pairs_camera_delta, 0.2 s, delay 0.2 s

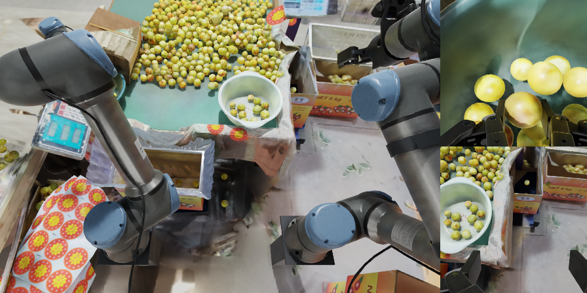R 369 -221 713, -3 -2 100, 100 1 3, 88. L -527 -254 1155, 19 53 83, 1 84 -54, 38. Camera 1333, 2 -50 -87

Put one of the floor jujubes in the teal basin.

L: position x=+0 y=+1 z=+2 rotation rx=+0.0 ry=+0.0 rz=+0.0 grip=+10
